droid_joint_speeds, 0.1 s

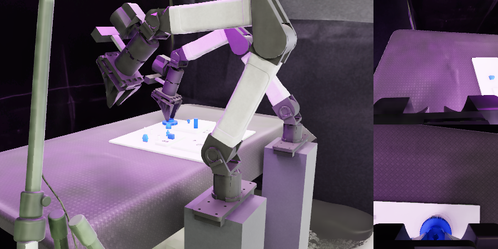R joints 3 128 103 -43 0 0, 484 -229 37, 38 2 -92, 4 -100 -1, 30. L joints 5 65 60 -36 4 3, 311 266 199, 75 -1 -67, 0 -100 1, 28. Camera -328 951 382, 51 -82 -25, -85 -53 0

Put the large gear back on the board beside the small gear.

[0.00, -0.02, 0.00, 0.00, 0.00, 0.00, 0.73, 0.00, 0.00, 0.00, 0.00, 0.00, 0.00, 0.63]
